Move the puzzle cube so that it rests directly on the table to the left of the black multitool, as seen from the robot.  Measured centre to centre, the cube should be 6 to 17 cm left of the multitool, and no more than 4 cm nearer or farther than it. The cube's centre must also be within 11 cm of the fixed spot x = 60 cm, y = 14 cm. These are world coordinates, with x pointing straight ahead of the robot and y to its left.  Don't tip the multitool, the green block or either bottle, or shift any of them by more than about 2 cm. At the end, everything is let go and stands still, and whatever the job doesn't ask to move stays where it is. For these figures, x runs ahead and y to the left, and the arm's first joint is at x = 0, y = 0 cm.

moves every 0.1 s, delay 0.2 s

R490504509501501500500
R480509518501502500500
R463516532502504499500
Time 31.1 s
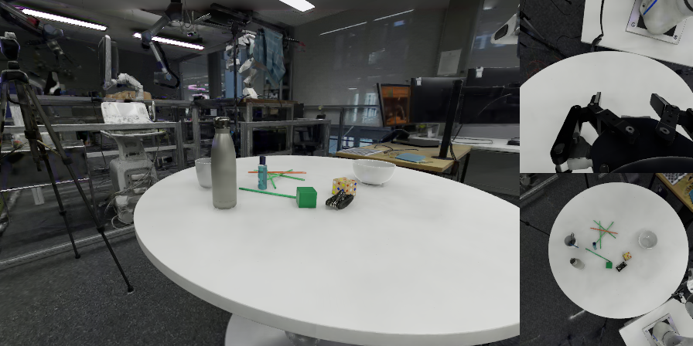C515 R642500371498598482428486432088e662403269

R451522543502505499500
R441527553502506498500
R436531561502507497500
R435534565502508497500
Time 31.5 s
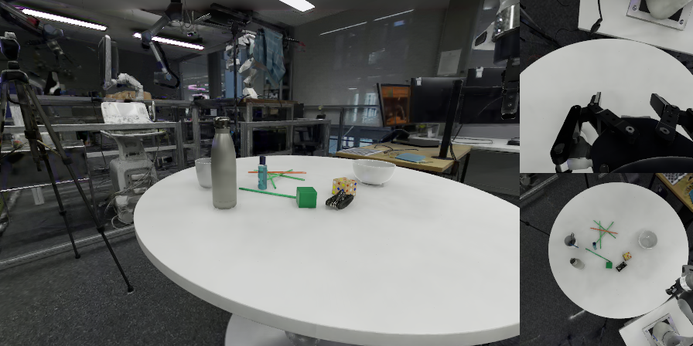C515 R630505380496599487426489434088e658401279

R434536567502508497500
R435538568503508497500
R435539568503508497500
R435542567503508497500
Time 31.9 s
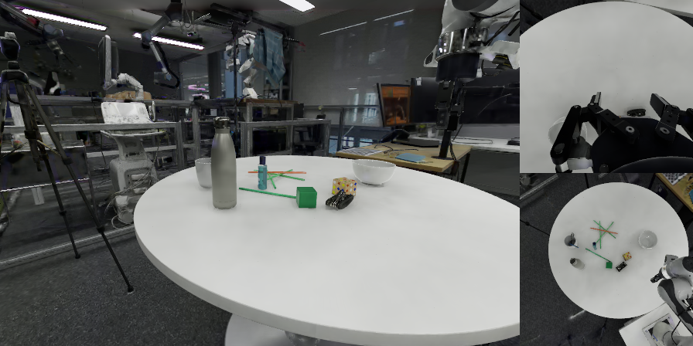C515 R613513394497600491422492438088e647399296

R435543567503508498500
R435547566503508498500
R436550566504508498500
R442551560504508498500
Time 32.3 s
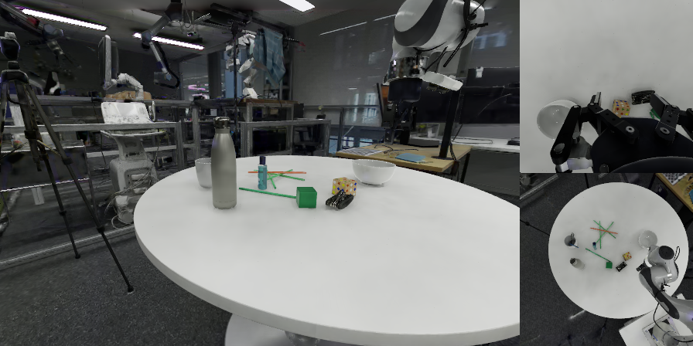C515 R594524411498600495418496442088e632404315

R448552555503508499500
R460544544502507499500
R470537536502506500500
R481522525502504500500
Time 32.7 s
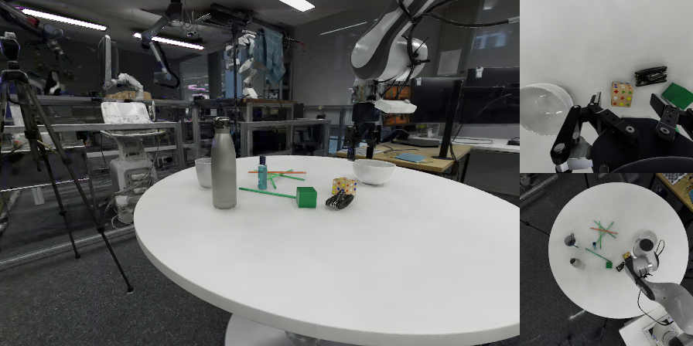C515 R578539425500600498415499447088e618414330

R488510517501503501500
R492502511
R493498508
R495498506
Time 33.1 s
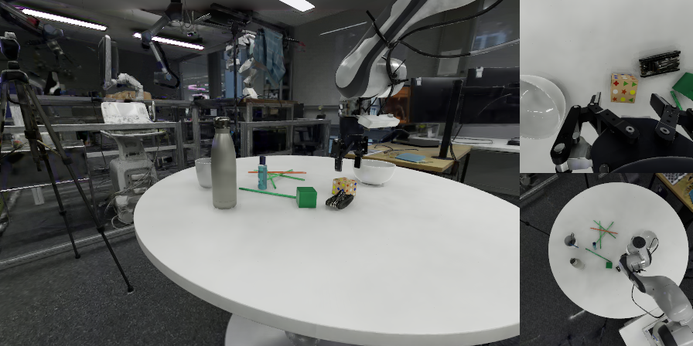C515 R573547431501600499414501449088e612421336

R496499505
R497500504
R498501503
R499501501
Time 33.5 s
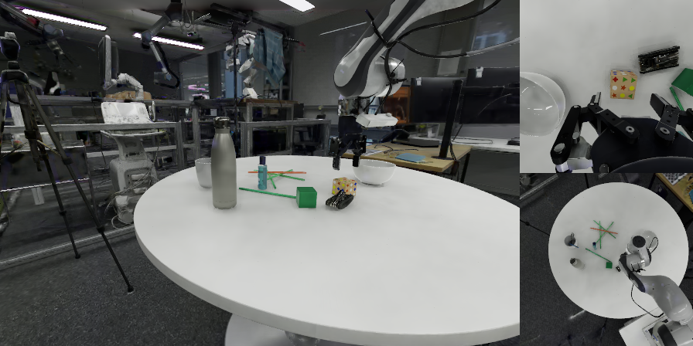C515 R572546432500600500413500450088e612421337

hold
hold
hold
hold
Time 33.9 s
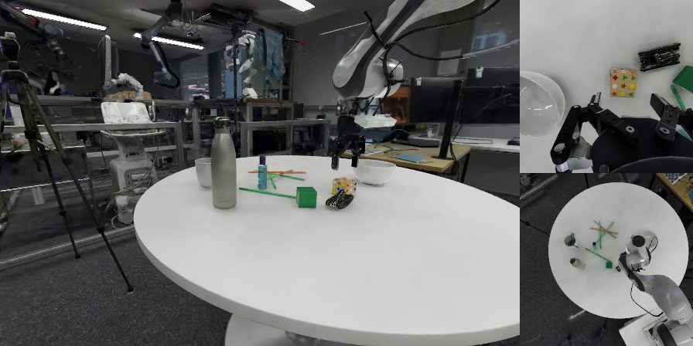C515 R572546433500600500413500451088e611422337

hold
R501499498
hold
hold
hold
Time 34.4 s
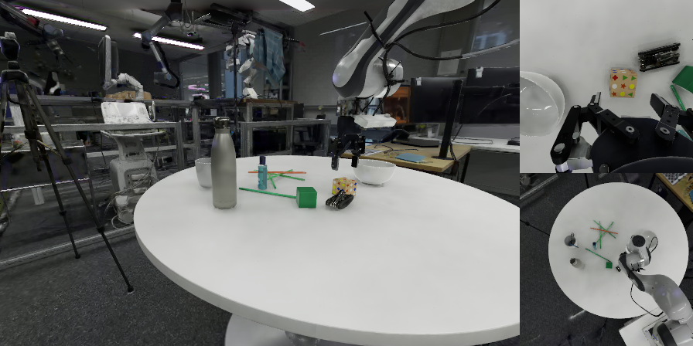C515 R572546433500600500413500451088e611422338

hold
R500510498
R500520496
R500532496
R501540497
R501538501
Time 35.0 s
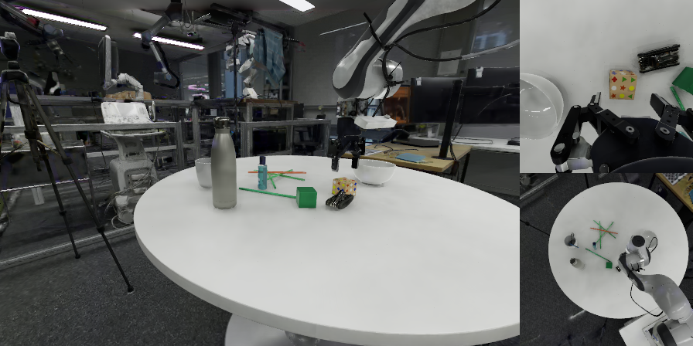C515 R571549431500600498413499451088e611423339

R501533503503500500500
R500523504503500501500
R499515505503500501500
R499509505503500501500
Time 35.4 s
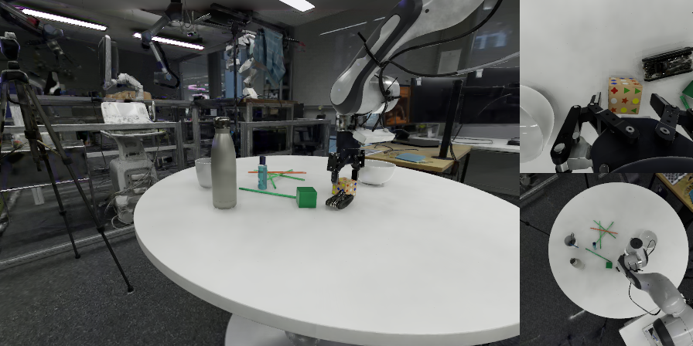C515 R572559430501600497412500452088e609427341

R499506505504499501500
R499505506504499501500
R499505505503499501500
R499505504503499501460
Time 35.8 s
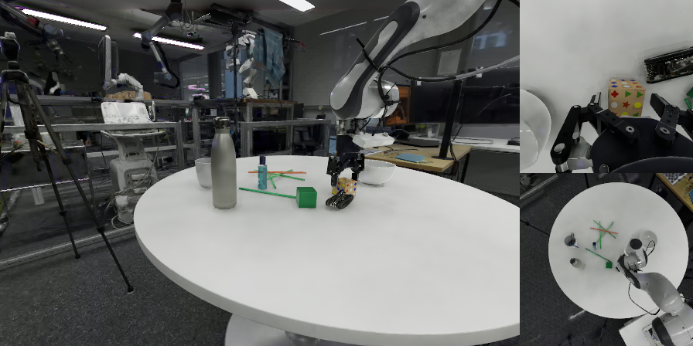C515 R572560430501600497412500452088e608428342

R499505504503499501460
R499505505503499501460
R500504503502499501460
R501503501501499500460
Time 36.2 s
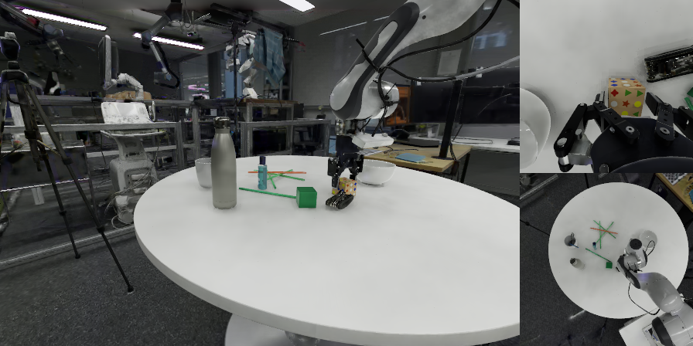C515 R571561431501600499412500452066e608428342

R501501500501499500460
R501498499501499500460
R501498498500499500460
R502498498500499500460
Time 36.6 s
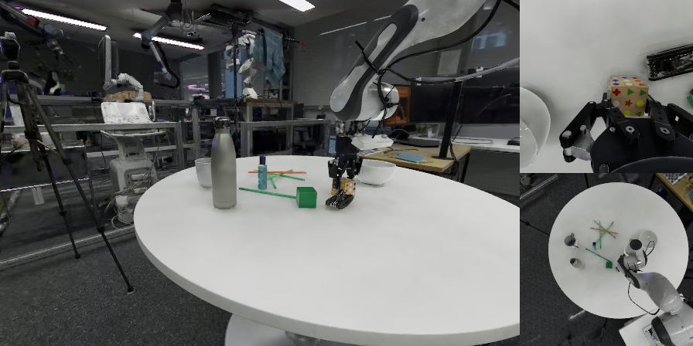C515 R571561432500600500412500452055e608428342

R502498498
R502498498
R502498498
R502498498
R505489495
R508479493
R511462491
R512447490
